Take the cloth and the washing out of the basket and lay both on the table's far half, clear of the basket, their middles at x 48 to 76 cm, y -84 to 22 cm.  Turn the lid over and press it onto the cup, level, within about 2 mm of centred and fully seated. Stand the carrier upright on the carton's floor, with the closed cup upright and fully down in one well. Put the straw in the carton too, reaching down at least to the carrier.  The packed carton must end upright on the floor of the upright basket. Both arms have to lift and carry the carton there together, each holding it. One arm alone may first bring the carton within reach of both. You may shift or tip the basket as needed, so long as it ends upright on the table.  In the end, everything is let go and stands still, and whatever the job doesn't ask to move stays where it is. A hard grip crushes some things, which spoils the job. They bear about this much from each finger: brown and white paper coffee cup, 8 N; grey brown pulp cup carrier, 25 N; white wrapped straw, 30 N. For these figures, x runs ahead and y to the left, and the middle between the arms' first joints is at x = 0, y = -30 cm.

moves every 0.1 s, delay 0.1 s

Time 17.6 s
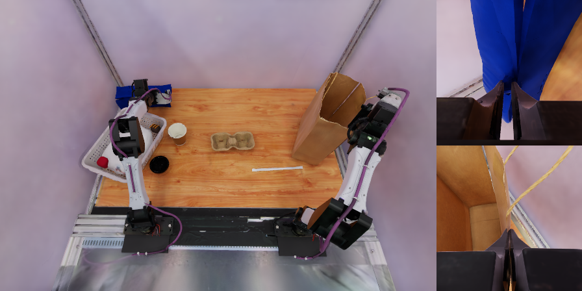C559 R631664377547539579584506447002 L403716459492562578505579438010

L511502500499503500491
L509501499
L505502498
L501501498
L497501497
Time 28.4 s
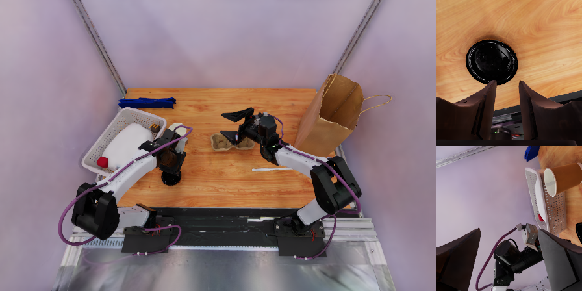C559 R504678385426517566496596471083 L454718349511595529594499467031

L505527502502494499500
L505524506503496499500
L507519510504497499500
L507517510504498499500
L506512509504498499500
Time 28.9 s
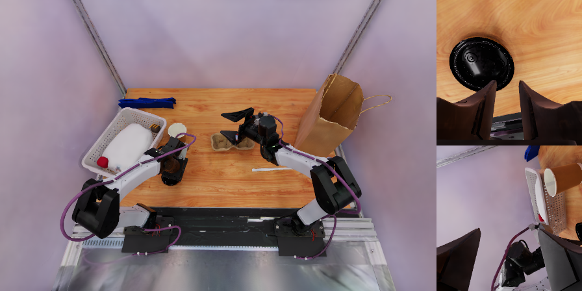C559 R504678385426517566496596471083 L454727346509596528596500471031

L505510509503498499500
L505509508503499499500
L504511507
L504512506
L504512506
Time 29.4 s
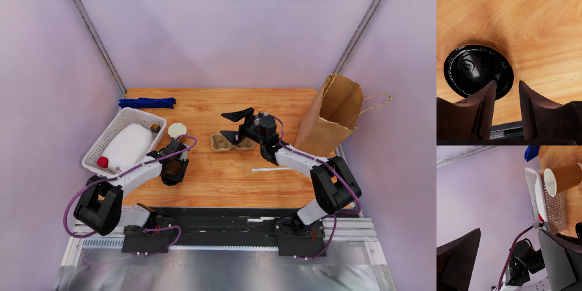C559 R504678385426517566496596471083 L455731347509595530596499472031

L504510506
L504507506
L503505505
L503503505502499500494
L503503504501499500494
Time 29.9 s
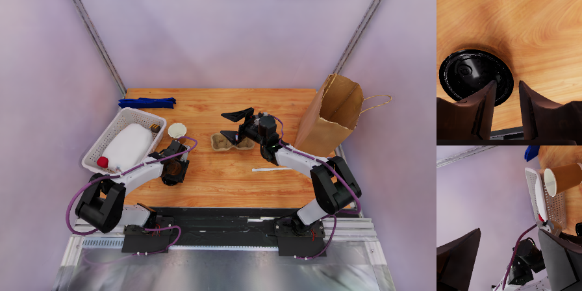C559 R504678385426517566496596471083 L455733347510595530596499472031

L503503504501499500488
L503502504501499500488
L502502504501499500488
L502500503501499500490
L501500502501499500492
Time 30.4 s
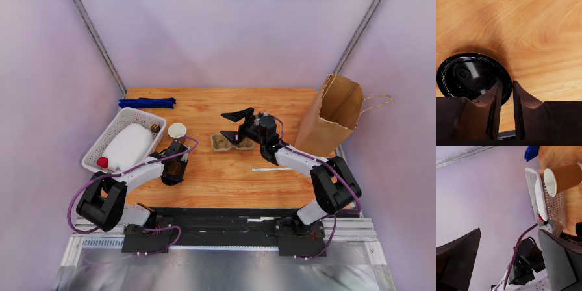C559 R504678385426517566496596471083 L455734348509595531596499472014

L501500500500500500493
L501500499499500500494
L501500498499500499495
L501500498499500499495
L501500498499500499504
hold
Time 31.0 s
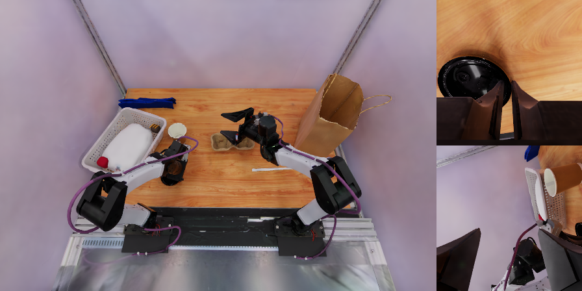C559 R504678385426517566496596471083 L455734349509594532596501472011

hold
hold
L500484499
L500467498
L502447500502501498500
L505430505507503495500
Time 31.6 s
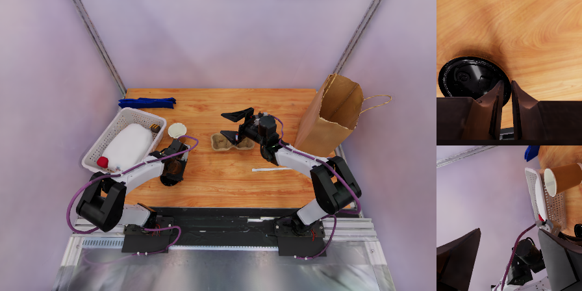C559 R504678385426517566496596471083 L455731348508595530596500473011

L507438505510506493500
L507454502510508493500
L508470501511510492500
L511474505514512491500
L515471511518514488500
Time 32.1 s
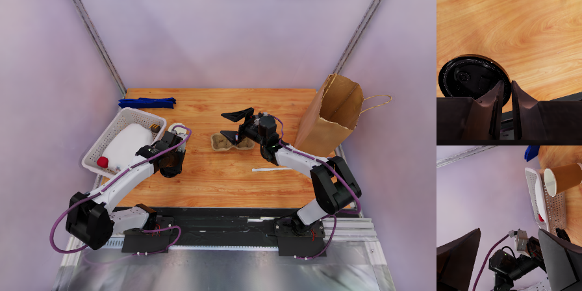C559 R504678385426517566496596471083 L459712351520589541595493469011

L517471515522515486500
L519472517523515485500
L520471519524515485500
L521468520525515485500
L522465521526515484500
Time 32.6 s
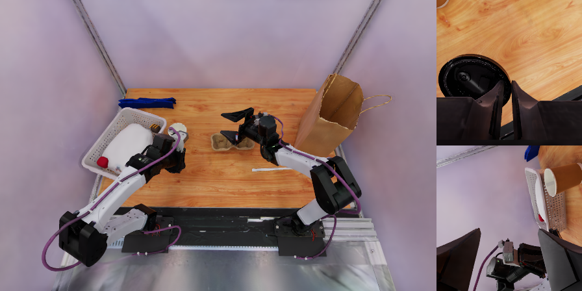C559 R504678385426517566496596471083 L464705353540575553588485455011

L522464521527515484500
L522462521528515483500
L523461520529515483500
L523459520529515483500
L523457519530515483500
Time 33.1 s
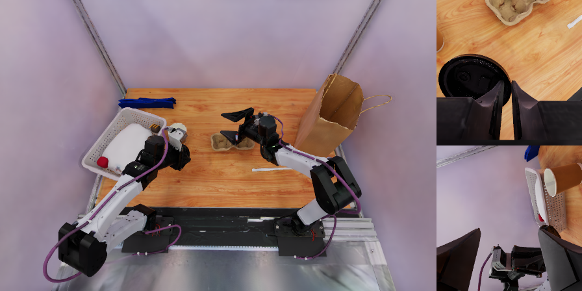C559 R504678385426517566496596471083 L470698357560553560578480440011

L523454519531515483500
L522454518531514483500
L522452517532514483500
L521453516531514483500
L520453515531513482500
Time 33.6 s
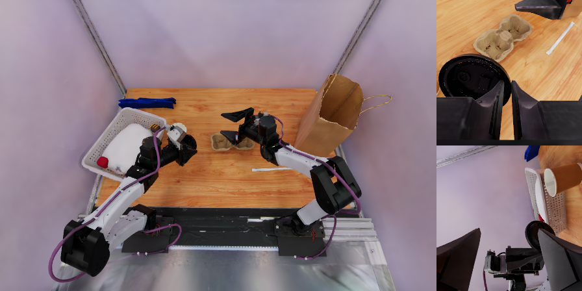C559 R504678385426517566496596471083 L478690362576525560565483426011

L519453513530512483500
L519453512529511483500
L523455512527510485500
L525459512524508487500
L522465509521506489500
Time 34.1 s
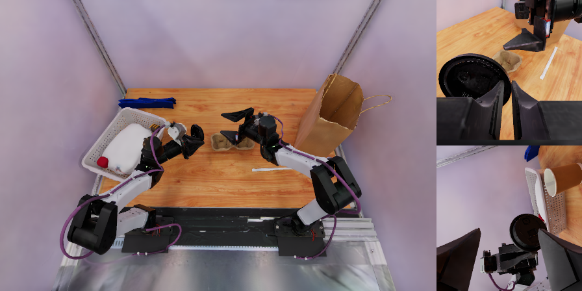C559 R504678385426517566496596471083 L485683368585500553553489416011

L520467507518504492500
L517467508516501493500
L515469508514500495500
L513472509512499495500
L509476511511497496500
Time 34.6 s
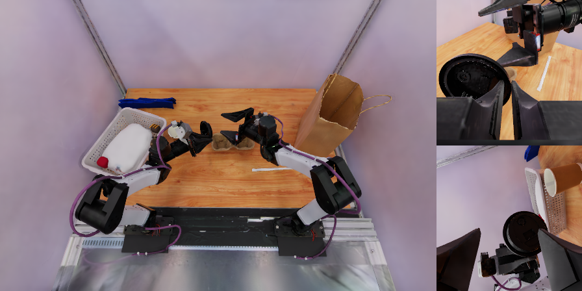C559 R504678385426517566497596471083 L493681369588491546546493411011

L507479512510496496500
L507479511509496497500
L507479511509496497500
L505478511509496497500
L503479510509496497500
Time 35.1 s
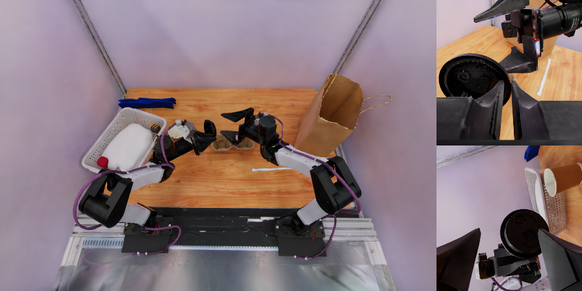C559 R504678385426517566497596471083 L497681371588490546545493411011

L500480509509496497500
L499479508509497497500
L499479507509497497500
L499480507509497498500
L499482506508497498500
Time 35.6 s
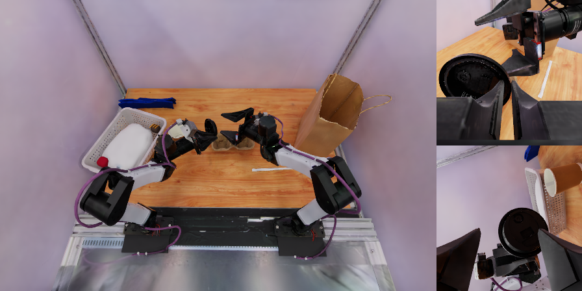C559 R504678385426517566497596471083 L497680372588489547546494412011

L499487504506498499500
L499494502504499500500
L500498500
L500499500
hold
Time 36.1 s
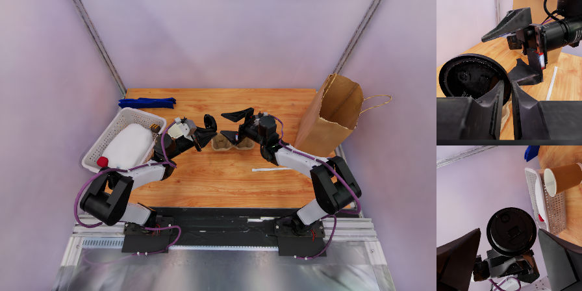C559 R504678385426517566497596471083 L497676373587484548548499412011

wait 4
R491500501
R484501502
R479501503
R482500506
R485492508502502501500
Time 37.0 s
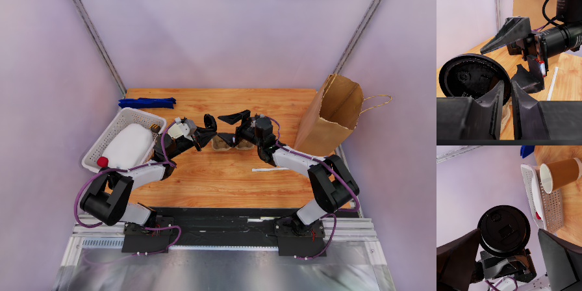C559 R500681383425520563499595469083 L497675373587484548548500412011

R487486509503502502500
R486484507504502503500
R487487507503502503500
R488489505502502502500
R487486503503501503500
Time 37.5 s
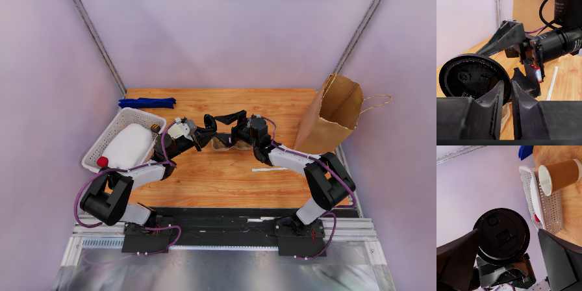C559 R497682384427521565499595469083 L497676373587485548548500412011

R485484501503500503500
R486484501503499503500
R487484500503498503500
R488485500503497503494
R488485499503497503494
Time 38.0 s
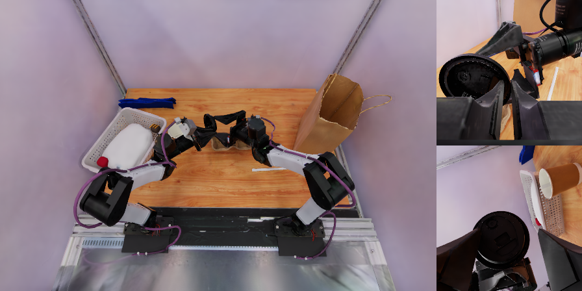C559 R496682385429521567498595469083 L497675374586484548549500413011

R488485499503497503488
R488487498502497503488
R489488498502496503488
R490491496502496502488
R492493495502496502488 L502501498
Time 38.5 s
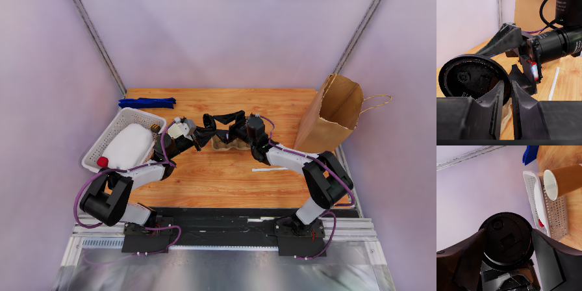C559 R495680386429519568497595470066 L497675374586484549549500413011

R494494494501496501488 L502501497
R494494494502497501488 L502503497
R495493494502497501488 L502503497
R496493495502497502488 L502504498
R496493495502497502488 L503506498
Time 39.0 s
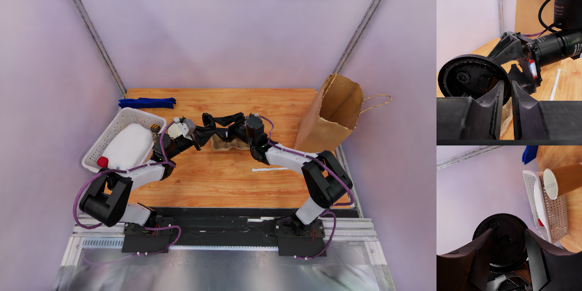C559 R494681386429520568497595470045 L496674374585483549550501413011

R496493496502497502488 L503507498497501501500
R497492496502497502488 L503509498496501501500
R496492496502497502488 L503511497496502501500
R497492496502497502488 L503511497495502501500
R497491496502497502488 L503513497495502502500
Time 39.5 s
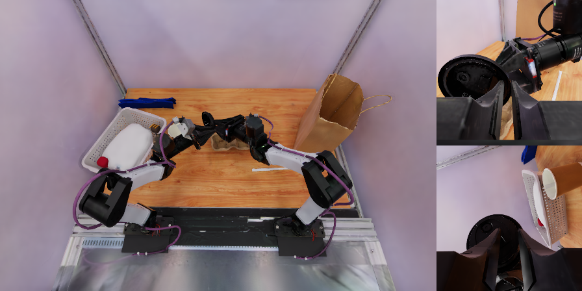C559 R494681386429520567498595469026 L496672374585481549550503414011

R497491496502498502488 L504514497494502502500
R497491496502498502489 L504515497494502502500
R497491497503498502491 L504516497493502502500
R497490497503498502492 L504517498493502502500
R498489497503498502494 L504518498493502503500
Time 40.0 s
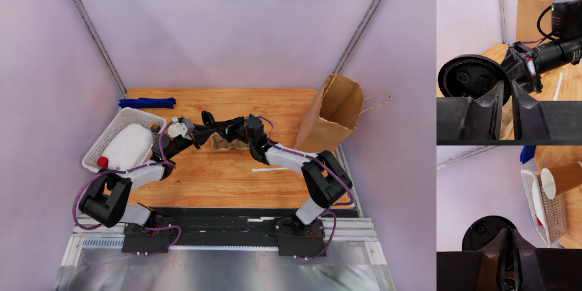C559 R494681385429521567498595468009 L496671374585479549551504414011

R497489497503498502495 L504519498492502503500
R498489497503498503500 L504520498492502503500
R498489497503498503500 L504520498492502503500
R498489497503498502500 L504519498492502503500
R498490498503498502500 L504519498492502503500
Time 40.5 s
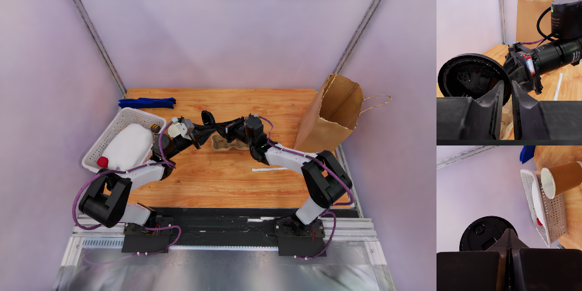C559 R494681385429521567498595469000 L496671374585479549551504414011

R498490498503498502504 L504520498492502503500
R498491498503498502500 L504519498492502503500
R499491498502499502500 L504520498492502503500
R499493498 L504520498492502503500
R499495498 L504520498492502503500
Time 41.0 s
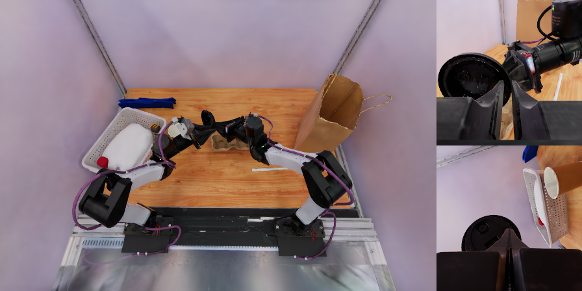C559 R494680385428519567497595470000 L496671374585479549551504414011

R499495498 L504520498492502503500
R499496498 L504520498492502503500
R499495498 L504520498492502503500
R499496498501499501540 L504520498492502503500
R499496498501499501540 L504520498492502503500
R500496498501499501540 L504520498492502503500
R500496498501499501540 L504521498492502503500
R500496499501499501540 L504523498491502503500
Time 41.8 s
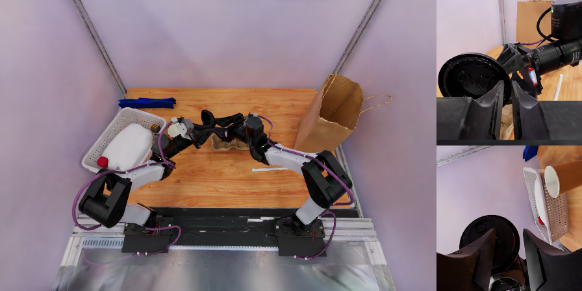C559 R493680385427519566497595470048 L496669374584477548551505414011

R501496500501500501532 L505527498489503504500
R501496501501501501509 L505532498487503505500
R501497500 L505532498487503505500
R502498500 L505532498487503505500
R502499501 L505532498487503505500
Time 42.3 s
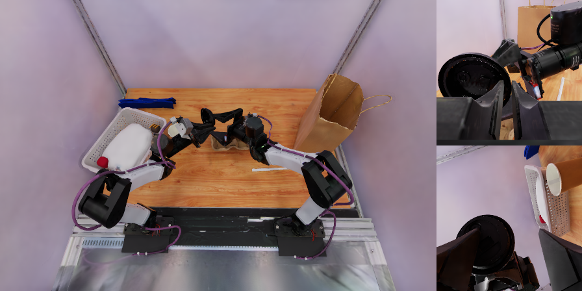C559 R493679385427518566497596471085 L496667374584475548551507414011

R502499500 L505532498487503505500
R507499503 L505532498487503505500
R511500505 L505532498487503505500
R513501506 L505532498487503505500
R513501506 L505532498487503505500
R515502507 L505531499487502505500
R516504508 L504529499489502504500
R517506508 L503524499491502503500
R518507507 L502518498494501503500
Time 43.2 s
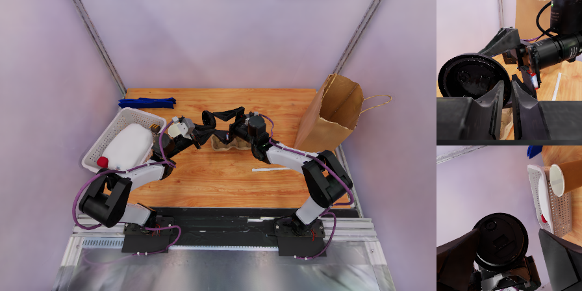C559 R495678386426516565495596472085 L496671374585479548550503413011

R517507506 L500512498496500502500
R520512512497506496500 L497501500
R521512515496508497500 L496500501
R521512516496509497500 L496499502
R521510516496510498500 L496498503
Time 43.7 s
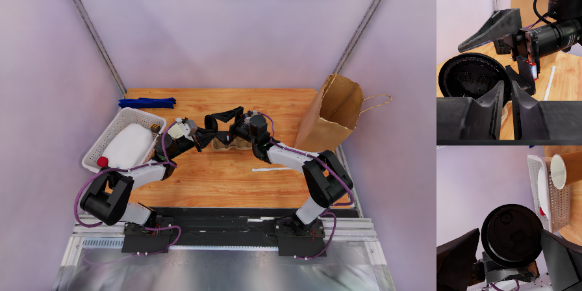C559 R494677383421514560498597474086 L498676373587485546547499412011

R521510517496510498500 L497497503
R521510517496510498500 L497497503
R519509516496510498500 L497497503
R518509515496509498500 L497497503
R515509513497509498500 L497498502
